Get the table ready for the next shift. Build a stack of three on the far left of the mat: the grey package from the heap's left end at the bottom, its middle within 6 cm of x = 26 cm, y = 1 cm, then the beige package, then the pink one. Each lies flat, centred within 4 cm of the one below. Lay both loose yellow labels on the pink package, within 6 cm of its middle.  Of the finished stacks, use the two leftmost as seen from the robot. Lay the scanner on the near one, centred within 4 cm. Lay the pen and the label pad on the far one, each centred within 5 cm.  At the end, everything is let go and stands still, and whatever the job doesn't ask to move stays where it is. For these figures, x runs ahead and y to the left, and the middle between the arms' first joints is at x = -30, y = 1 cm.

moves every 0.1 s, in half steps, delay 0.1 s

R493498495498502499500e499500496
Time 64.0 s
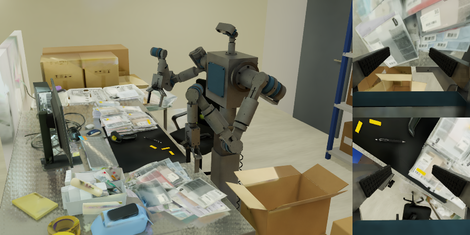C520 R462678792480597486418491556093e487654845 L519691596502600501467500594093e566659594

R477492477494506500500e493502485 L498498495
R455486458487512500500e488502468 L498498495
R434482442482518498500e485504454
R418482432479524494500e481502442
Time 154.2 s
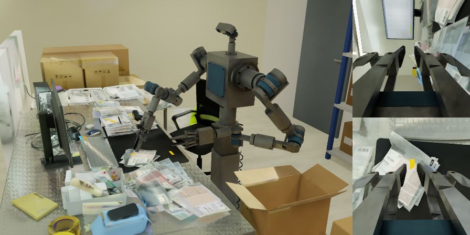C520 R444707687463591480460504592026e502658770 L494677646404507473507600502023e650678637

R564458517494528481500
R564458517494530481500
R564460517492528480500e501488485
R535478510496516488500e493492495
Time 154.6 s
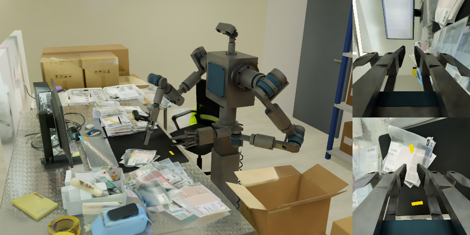C520 R458698691473595483484513598026e504657766 L494677646404507473507600502023e650678637

R506494502
hold
hold
hold
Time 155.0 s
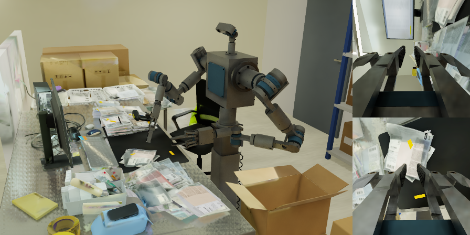C520 R460696692475595483489515598027e504656765 L494677646404507473507600502023e650678637

R504502501498502499500e502502501
R515510501496510494500e507510505
R527520501491520484500e515516505
R539528503487528478500e524524511
R549534505484536473500e529530515
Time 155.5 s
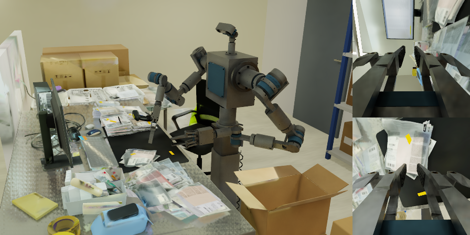C520 R464698692480596480501520598027e506658766 L494677646404507473507600502023e650678637

R555538507484542467500e534534517
R560540511483546464500e540536519
R561538514486550463500e543538522
R560538515489552460500e544534520
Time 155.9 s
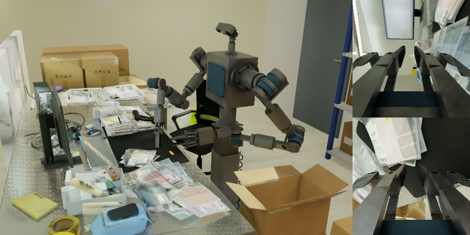C520 R476706693497596472540527588027e514665770 L494677646404507473507600502023e650678637

R556534516489552460500e546532521
R551530518493550461500e545530523
R546526521496546464500e542524519
R540522519496540469500e540522519
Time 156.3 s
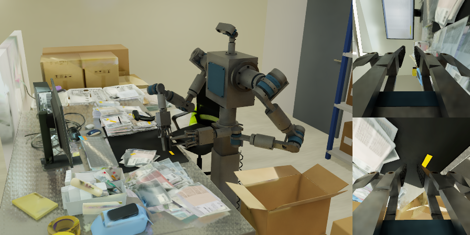C520 R488713697512592464577514562027e523672774 L494677646404507473507600502023e650678637

R532520518499534474500e532518518
R522514514500526481500e523512513
R512508507500514489500e514508507
R506504502e507504505
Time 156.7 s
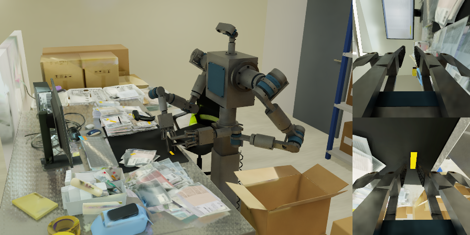C520 R494716700519590460591500542027e529675777 L494677646404507473507600502023e650678637

hold
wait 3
R499502502
R499504502
R500504500
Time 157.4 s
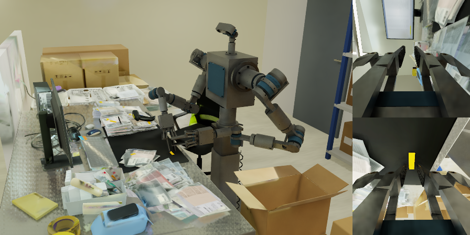C520 R494717700519589459591499541027e529675778 L494677646404507473507600502023e650678637

R499504502e483508524
R499504502e479510529
R497506501
R499506502499502502500
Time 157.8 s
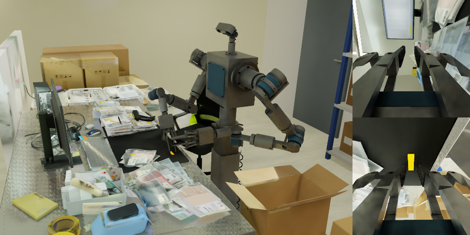C520 R495718701520589459591499541027e527676781 L494677646404507473507600502023e650678637

R499504502
Re485504518
R500504500e482504521
R497506501
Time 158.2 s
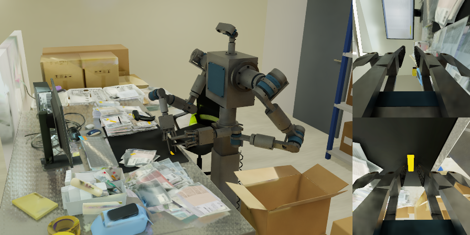C520 R495719701519589459592499540027e526677783 L494677646404507473507600502023e650678637

R499506502
R499504502
R500500500
R500500500
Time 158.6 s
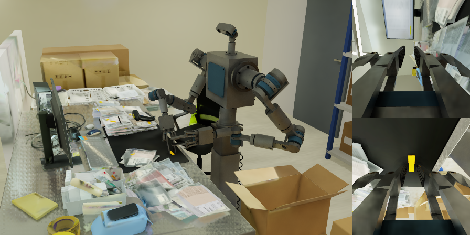C520 R494719701519589458592500540027e525677784 L494677646404507473507600502023e650678637

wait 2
R500500500500500500495
R500500500500500500495
R500500500500500500494
R500500500500500500494
R500500500500500500494
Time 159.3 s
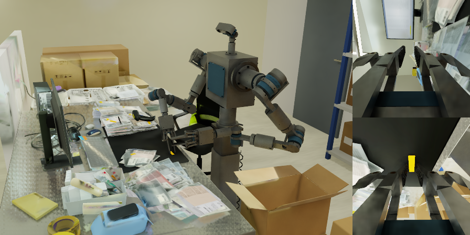C520 R494719701518589458592500540021e525677784 L494677646404507473507600502023e650678637

R500500500500500500494
R500500500500500500494
R500500500500500500494
R500500500500500500495
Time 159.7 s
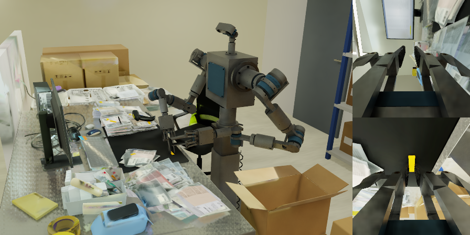C520 R494719701518589459592499540014e525677784 L494677646404507473507600502023e650678637

R500500500500500500495
R500500500500500500495
R500500500500500500495
R500500500500500500495
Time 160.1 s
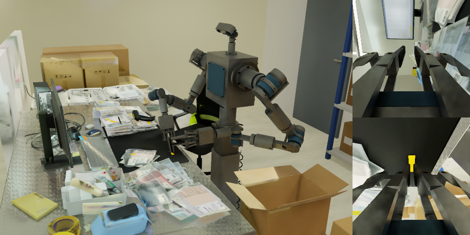C520 R494719701518589458592500539007e525677784 L494677646404507473507600502023e650678637

R500500500500500500495
R500500500500500500495
R500488500500500500507
R500476500
R468462482500510500500
R436450464500520500500
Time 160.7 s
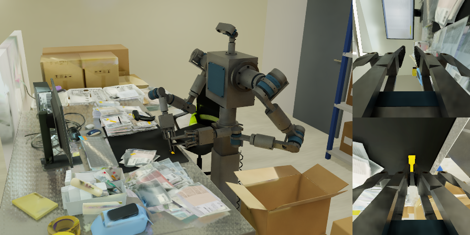C520 R493716700518589459592499539007e523676783 L494677646404507473507600502023e650678637

R426446458500522500500e440464472
R426444458499520502500e436460477
R425444460499520502500
R428444459500522500500
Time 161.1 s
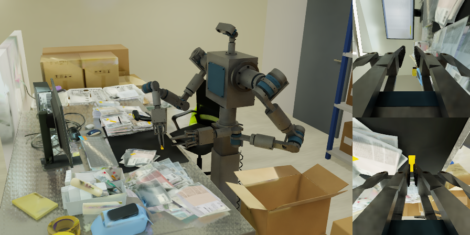C520 R478705692511589457597499523008e513669777 L494677646404507473507600502023e650678637

R458466476499512502500
R489490494e489494502
hold
hold
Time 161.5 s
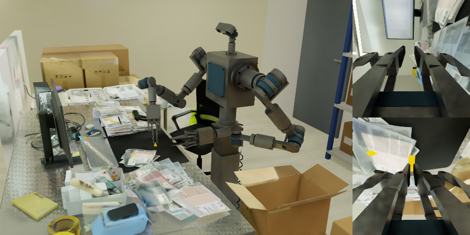C520 R471699688507589456599500515008e507663773 L494677646404507473507600502023e650678637

hold
hold
R495502496e496498499
R479508488e491490495
R461512478498500499500e483480489
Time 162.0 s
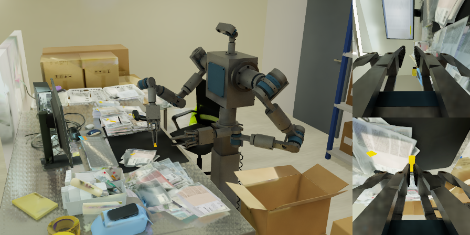C520 R469700687507589456599500515008e506663773 L494677646404507473507600502023e650678637

R447516470e475472487
R438520465499502497500e470464483
R434522464e469458480
R438528467e471458481
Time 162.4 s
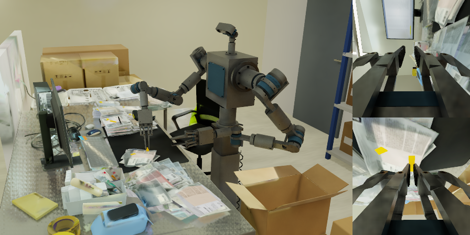C520 R458704681508589455599498515008e501657770 L494677646404507473507600502023e650678637

R445528470e472458483
R454526475501500503500e476460485
R464522481e481466487
R476516485e484472490
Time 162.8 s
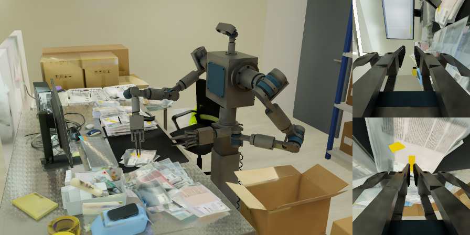C520 R447711675508589455599499515008e496648766 L494677646404507473507600502023e650678637

R486508491e489482494
R494502498e494492498
hold
hold
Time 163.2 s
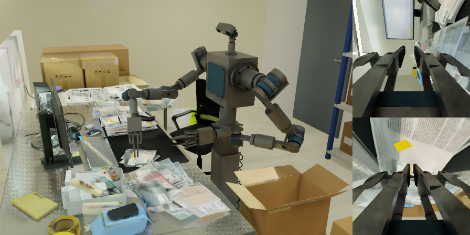C520 R444712673507589455599499515008e494645765 L494677646404507473507600502023e650678637

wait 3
R500500500500498500520
R500500500500498500520
R500500500500500500514
hold
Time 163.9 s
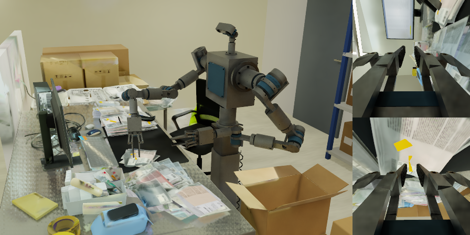C520 R444712673508589455599499515025e494645765 L494677646404507473507600502023e650678637

hold
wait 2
R500486500
R500470500
R490454533
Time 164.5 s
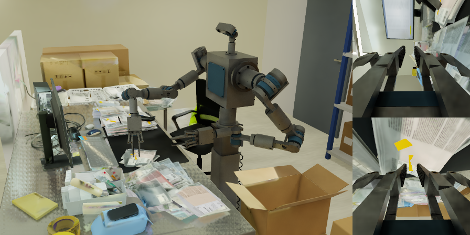C520 R444710673508589455599500516026e493645766 L494677646404507473507600502023e650678637

R480446567
R476446578
R478446577
R477444577
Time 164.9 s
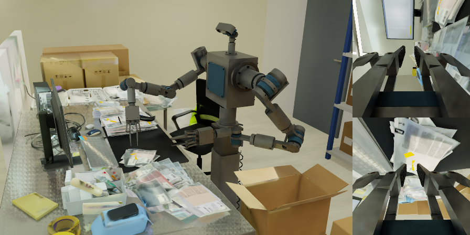C520 R440698686507589455599500515026e490646771 L494677646404507473507600502023e650678637

R477444577
R477444577
R476444578
R486468544
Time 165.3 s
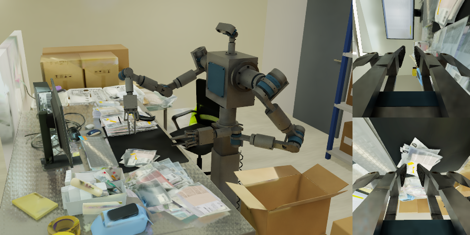C520 R436686703508589455599499515026e485646777 L494677646404507473507600502023e650678637

R497492509
hold
hold
hold
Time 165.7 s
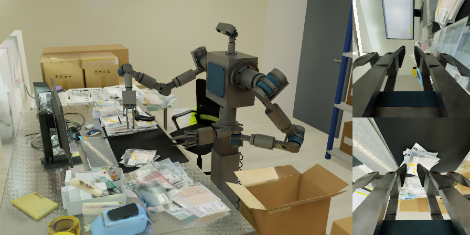C520 R434683707507589455599500515026e483645779 L494677646404507473507600502023e650678637

hold
hold
hold
hold
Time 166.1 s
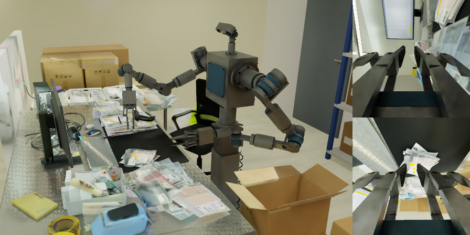C520 R434683707507589455599500515026e483645779 L494677646404507473507600502023e650678637

hold
hold
hold
hold
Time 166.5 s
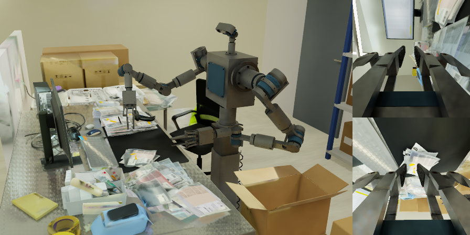C520 R434683707507589455599500515026e483645779 L494677646404507473507600502023e650678637

hold
hold
hold
hold
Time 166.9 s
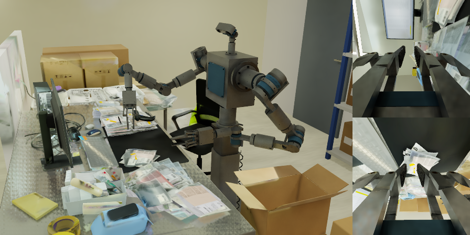C520 R434683707507589455599500515026e483645779 L494677646404507473507600502023e650678637

done
